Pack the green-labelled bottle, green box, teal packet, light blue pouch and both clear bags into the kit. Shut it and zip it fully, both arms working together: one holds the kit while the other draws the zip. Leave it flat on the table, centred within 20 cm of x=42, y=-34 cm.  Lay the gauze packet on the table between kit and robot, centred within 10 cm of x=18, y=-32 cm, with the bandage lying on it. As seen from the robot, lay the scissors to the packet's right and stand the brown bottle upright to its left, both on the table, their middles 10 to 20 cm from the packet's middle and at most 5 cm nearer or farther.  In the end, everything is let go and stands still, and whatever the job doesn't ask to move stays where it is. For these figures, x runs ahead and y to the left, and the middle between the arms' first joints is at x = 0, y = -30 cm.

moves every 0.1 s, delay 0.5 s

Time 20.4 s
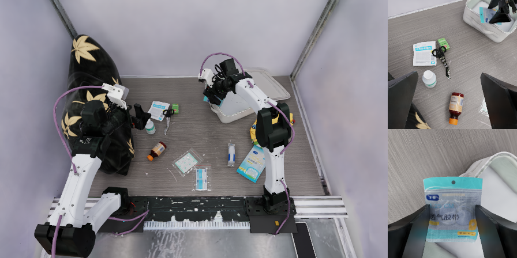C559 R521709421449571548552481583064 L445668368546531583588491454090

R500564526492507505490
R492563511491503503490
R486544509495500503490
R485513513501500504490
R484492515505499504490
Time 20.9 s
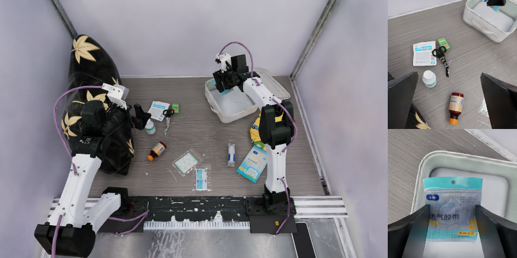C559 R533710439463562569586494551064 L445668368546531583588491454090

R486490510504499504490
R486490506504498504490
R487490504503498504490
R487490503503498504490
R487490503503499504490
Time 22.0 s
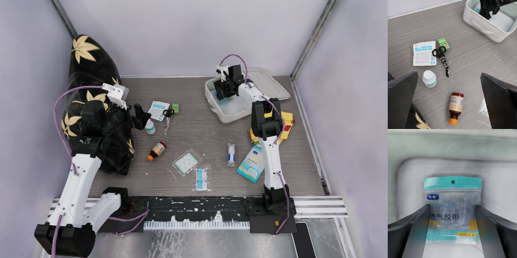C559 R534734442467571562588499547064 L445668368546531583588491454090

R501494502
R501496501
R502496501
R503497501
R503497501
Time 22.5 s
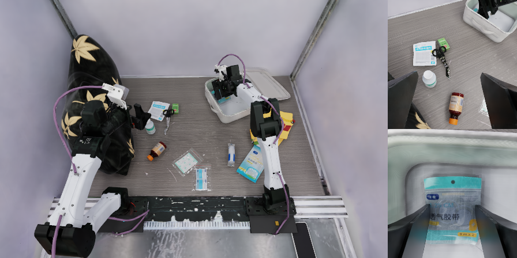C559 R531733442465570563588500548064 L445668368546531583588491454090

R503497500
R502497500
R501497500
R501497500
R500497500
R500497500
R500497500
R501498500
R501497500
R500498500500500500514
R500498500500500500513
R500475500504500501512
R500453500508500502500
R500421500513500503514
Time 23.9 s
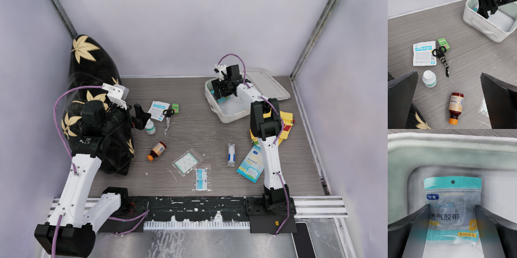C559 R530733442464569563587501549064 L445668368546531583588491454090

R500399499517500504514
R493408481513497503510
R485429464506494501500
R473482436497486495500
R459525417490479489500
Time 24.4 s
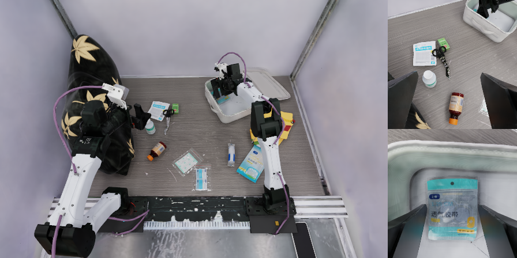C559 R530724443464565567587499549079 L445668368546531583588491454090

R450551404487469482500
R448550405489462480500
R455541408494458479500
R460533408497455480500
R462530407499452482500
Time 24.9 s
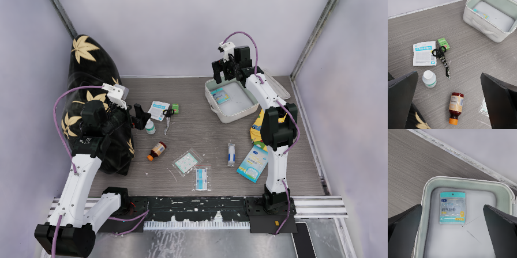C559 R526692431457553573583492555089 L445668368546531583588491454090

R460530406499450483500
R462534404498448484500
R463537402498447485500
R466537401498447487500
R468536401497446488500
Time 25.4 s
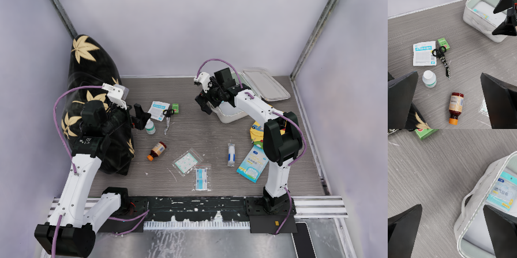C559 R507704398442569544544481588089 L445668368546531583588491454090

R469533402497450490500
R470532402495454491500
R480531419494466492500
R491531438493476492500
R503530464493487492500
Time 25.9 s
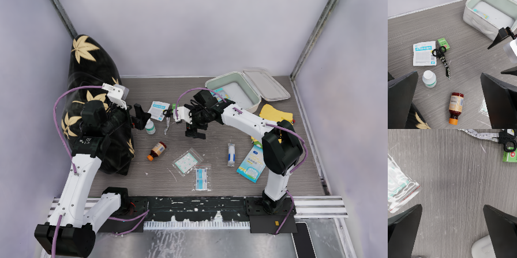C559 R489711362437578503474475593089 L445668368546531583588491454090

R510529478493494491500
R512528485492497491500
R512528485492498491500
R512528485492498491500
R512527486492498491500
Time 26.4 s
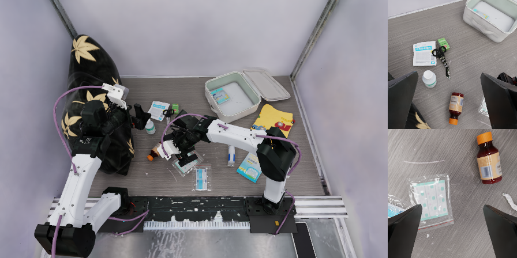C559 R478713340440579483442473577089 L445668368546531583588491454090

R511525487493498492500
R508517489495498494500
R504507493497499498500
R500499497
R498498499
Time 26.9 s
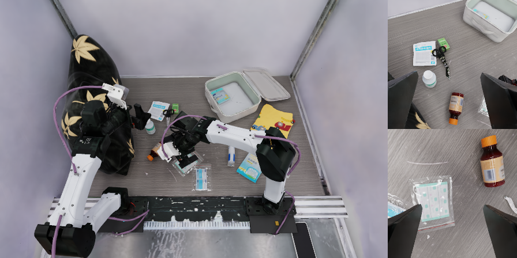C559 R479715339443580481441476577089 L445668368546531583588491454090

R498497500
R498497501
R498498501
R499498501
R499498501
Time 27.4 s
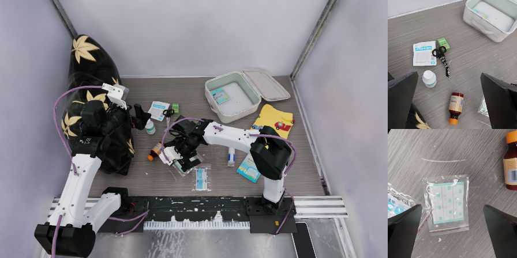C559 R482720336448582476439484577089 L445668368546531583588491454090

R499498501
R498498502
R498497502
R498497501
R499498501
R499498501
R500498501
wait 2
R500515500498500496500
R500532499495500492500
R500545499493499489500
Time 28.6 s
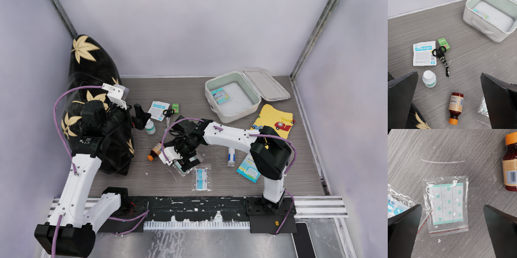C559 R481720336447581476439483577089 L445668368546531583588491454090

R500554499492499487500
R499542500494499490500
R497526501496500494500
R495513502499500497500
R494509503
R496508503
R497508503
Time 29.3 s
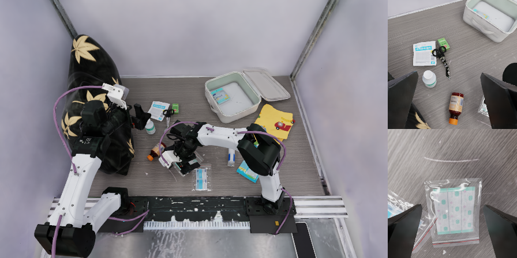C559 R483735335457585469437497578089 L445668368546531583588491454090

R497507503
R497507503
R498507503
R498507503
R498506502
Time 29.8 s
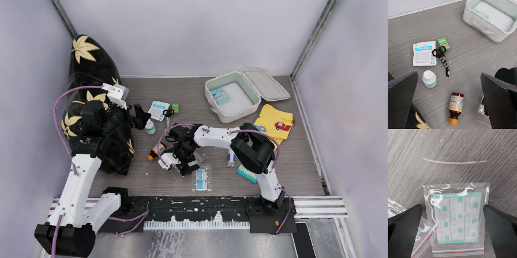C559 R482736335458585468437497578089 L445668368546531583588491454090

R499503502
R501502501
R502502500
R502502500
R502502500
R502502500
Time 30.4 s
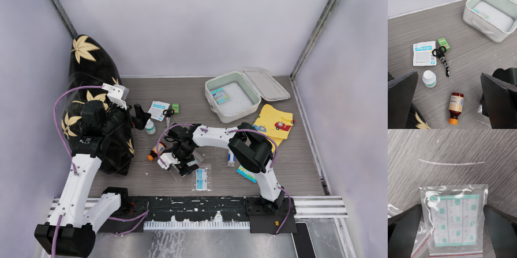C559 R481737336458585468437498578089 L445668368546531583588491454090

R502502500
R502502500
R502502500
R502502500
R502502500
R502502500
R502502500
R502502500
R502502500
R502501500
R502501500
R502502500
R501498500
R501495500
R501496500
R501497500
R500497500499500500460
R500497500499500500460
R500497500499499500460
R499497500499499501460
R499497500499500501460
R499497500499500501460
